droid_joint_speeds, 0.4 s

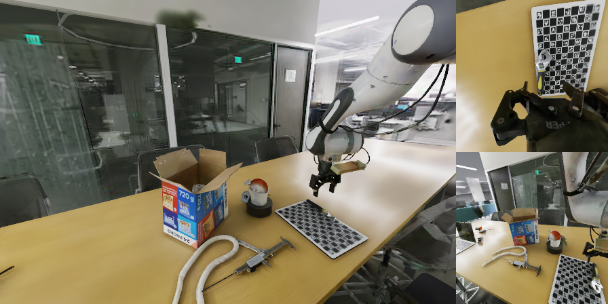R joints -17 30 -7 -114 5 145 -22, 560 -247 96, 0 -1 -100, 8 100 -1, 88. Camera 65 431 531, 88 -38 -29, -41 -91 -3

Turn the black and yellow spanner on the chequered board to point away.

[-0.04, 0.17, 0.04, 0.04, 0.04, 0.14, -0.02, 0.41]
